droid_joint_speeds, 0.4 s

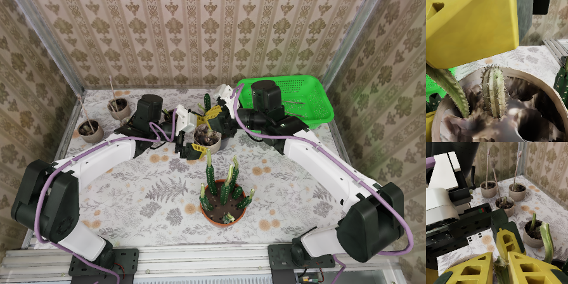R joints 26 84 70 -12 -39 -14, 338 -21 297, 36 87 -35, 92 -39 -4, 10. L joints -26 95 63 2 61 28, 309 -11 234, -1 -97 -24, -100 1 -1, 83. Camera -91 -12 840, 54 -3 -84, -3 -100 2

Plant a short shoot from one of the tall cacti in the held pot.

[0.01, 0.03, 0.00, -0.01, -0.01, 0.00, 0.93, 0.00, 0.00, -0.01, 0.01, -0.01, -0.01, 0.22]
